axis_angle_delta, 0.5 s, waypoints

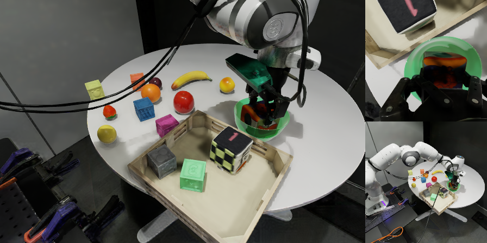R 700 -302 74, 0 1 -100, 52 86 0, 75. Camera 210 -436 461, 56 50 -66, 64 -77 -2

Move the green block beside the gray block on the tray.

position: -0.1 0.0 0.1; gripper: 8.8
